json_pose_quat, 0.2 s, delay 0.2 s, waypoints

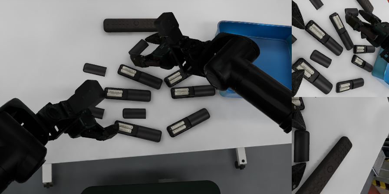R 613 89 6, 49 51 -71, 73 -69 0, 68. L 395 183 47, 32 -61 -73, -87 -49 3, 83. Camera 161 220 872, 31 -16 -94, -6 -99 14
{"right": {"position": [0.613, 0.089, 0.006], "rotation": [0.151, -0.848, -0.365, -0.353], "gripper": 0.068}, "left": {"position": [0.395, 0.183, 0.047], "rotation": [0.197, 0.804, -0.466, 0.311], "gripper": 0.083}}

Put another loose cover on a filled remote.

{"right": {"position": [0.611, 0.090, 0.005], "rotation": [0.151, -0.849, -0.367, -0.349], "gripper": 0.060}, "left": {"position": [0.395, 0.139, 0.045], "rotation": [0.111, 0.899, -0.261, 0.333], "gripper": 0.084}}
